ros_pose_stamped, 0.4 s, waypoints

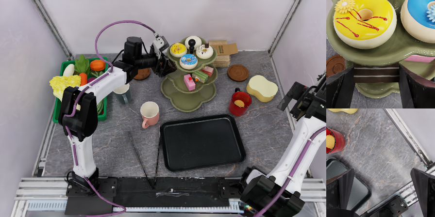R 206 -455 253, 54 -38 -75, -58 -81 -1, 92. L 478 -12 212, 42 -86 -29, -90 -44 1, 61. Camera -167 -26 940, 50 5 -86, 2 -100 -5
right_pose: {position: {x: 0.2062, y: -0.4550, z: 0.2532}, orientation: {x: 0.890, y: -0.289, z: 0.336, w: 0.105}}
right_gripper: {position: 0.0919}
left_pose: {position: {x: 0.4776, y: -0.0119, z: 0.2124}, orientation: {x: 0.683, y: -0.423, z: 0.503, w: 0.317}}
left_gripper: {position: 0.0610}

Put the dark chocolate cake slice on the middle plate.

right_pose: {position: {x: 0.2067, y: -0.4542, z: 0.2534}, orientation: {x: 0.892, y: -0.286, z: 0.335, w: 0.102}}
right_gripper: {position: 0.0918}
left_pose: {position: {x: 0.4857, y: -0.0275, z: 0.1872}, orientation: {x: 0.698, y: -0.424, z: 0.487, w: 0.312}}
left_gripper: {position: 0.0462}
